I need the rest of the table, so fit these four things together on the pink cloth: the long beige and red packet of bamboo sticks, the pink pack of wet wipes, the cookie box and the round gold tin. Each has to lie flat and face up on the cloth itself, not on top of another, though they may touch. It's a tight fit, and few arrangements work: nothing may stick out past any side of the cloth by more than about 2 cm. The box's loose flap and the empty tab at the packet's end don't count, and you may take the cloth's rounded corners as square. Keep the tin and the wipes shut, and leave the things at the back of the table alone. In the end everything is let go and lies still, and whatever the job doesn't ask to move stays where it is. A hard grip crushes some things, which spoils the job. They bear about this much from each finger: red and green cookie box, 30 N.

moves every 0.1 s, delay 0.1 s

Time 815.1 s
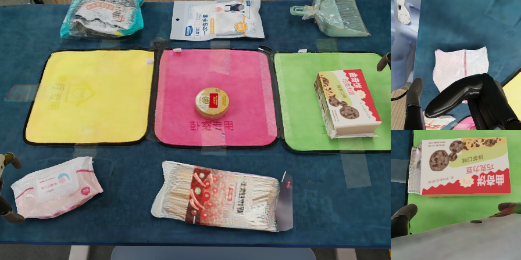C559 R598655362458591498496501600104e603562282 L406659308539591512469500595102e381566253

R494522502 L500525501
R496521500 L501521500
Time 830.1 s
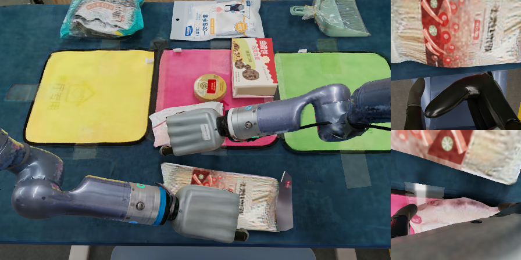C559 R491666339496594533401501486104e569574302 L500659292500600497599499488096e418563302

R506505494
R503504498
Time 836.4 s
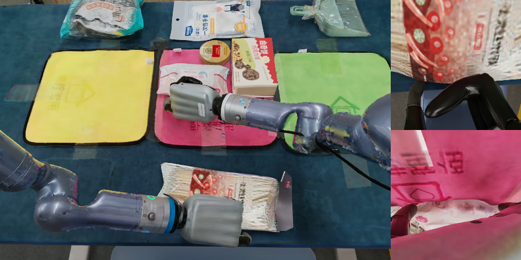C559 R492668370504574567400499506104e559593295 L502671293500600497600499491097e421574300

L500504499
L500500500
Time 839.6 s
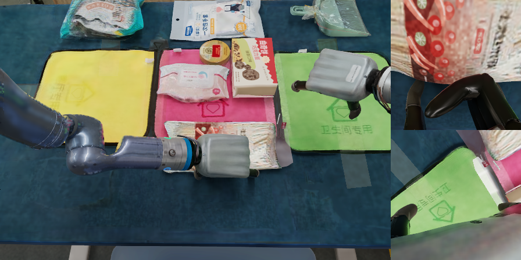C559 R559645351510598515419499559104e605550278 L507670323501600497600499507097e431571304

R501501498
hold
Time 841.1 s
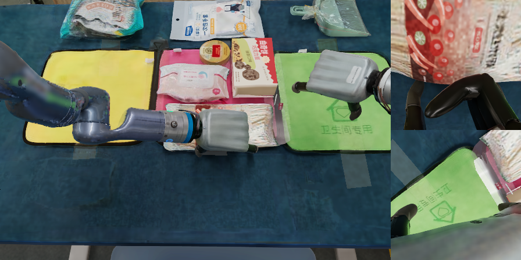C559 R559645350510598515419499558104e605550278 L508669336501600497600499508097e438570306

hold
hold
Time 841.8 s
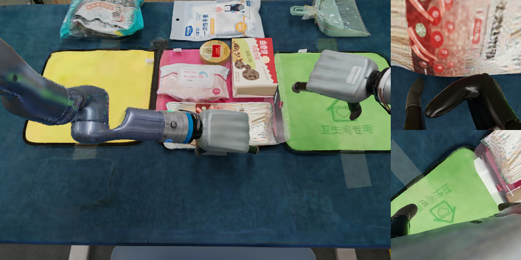C559 R559645350510598515419499558104e605550278 L507666334501600497600499507097e436567306

L481477486499491500500
L475473485499487500500
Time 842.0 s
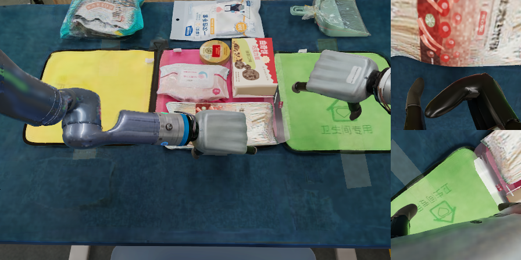C559 R559645350510598515419499558104e605550278 L505663332501600498600499510097e431564306

L466471484498483500500
L461470485497481499500
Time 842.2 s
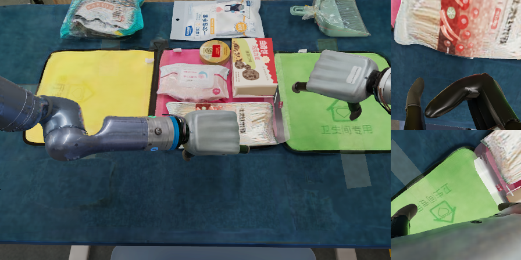C559 R559645350510598515419499558104e605550278 L500657329501600500598499518097e422560304

L461475486497482499500
L463478489498485499500
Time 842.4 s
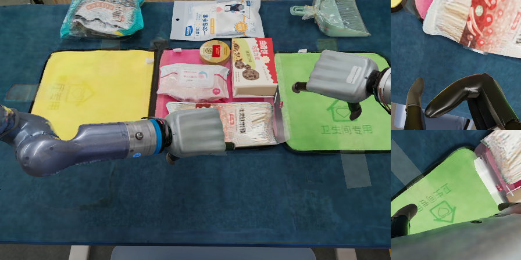C559 R559645350510598515419499558104e605550278 L492651326502600499596499530097e414556300

L472490491498491499500
L480499496500495500500
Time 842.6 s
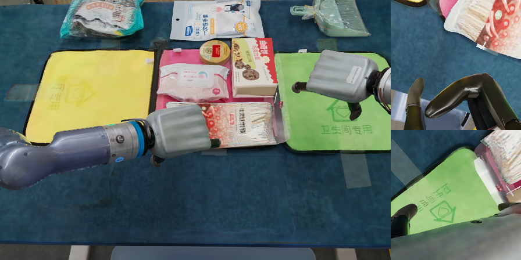C559 R559645350510598515419499558104e605550278 L486647323503600498593498538097e409553298

L490502497
L496501498
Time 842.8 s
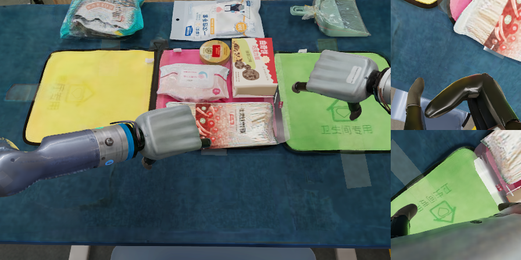C559 R559645350510598515419499558104e605550278 L483648323503600498592498540097e407553296

hold
hold
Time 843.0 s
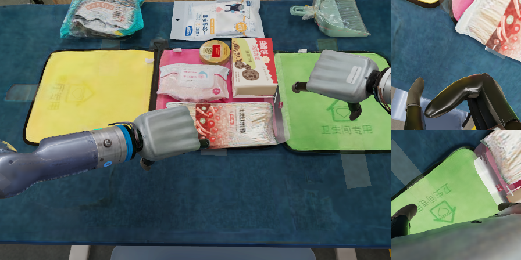C559 R559645350510598515419499558104e605550278 L482648323503600498591498540097e407553296

hold
hold
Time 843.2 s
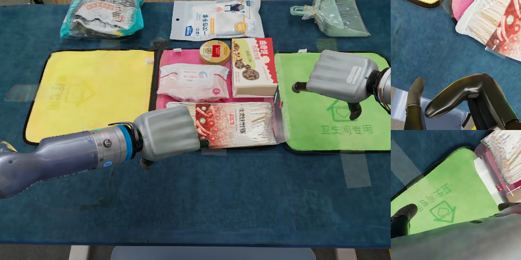C559 R559645350510598515419499558104e605550278 L482648323503600498591498540097e407553296

hold
hold
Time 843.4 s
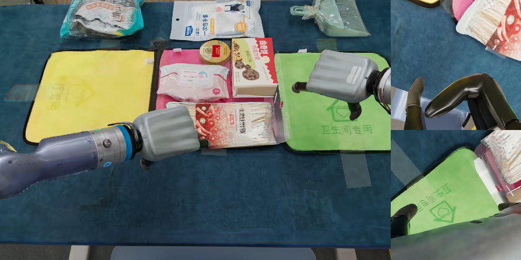C559 R559645350510598515419499558104e605550278 L482648323503600498591499541097e407553296

hold
hold
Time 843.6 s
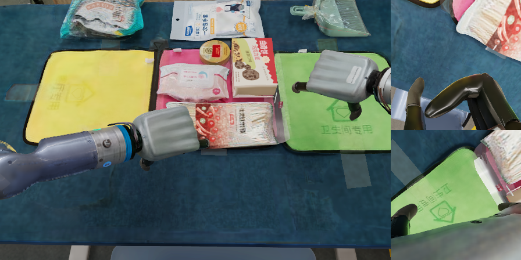C559 R559645350510598515419499558104e605550278 L482648323503600498591499541097e407553296

hold
hold
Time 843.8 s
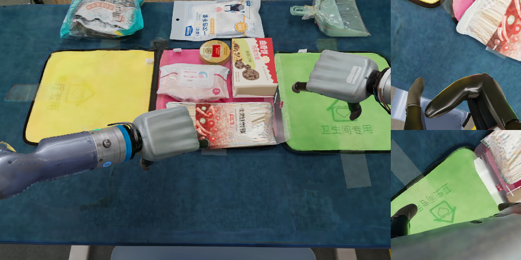C559 R559645350510598515419499558104e605550278 L482648323503600498591499541097e407553296

hold
hold
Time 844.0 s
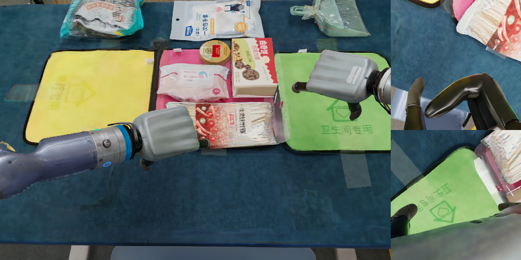C559 R559645350510598515419499558104e605550278 L482648323503600498591499541097e407553296

done
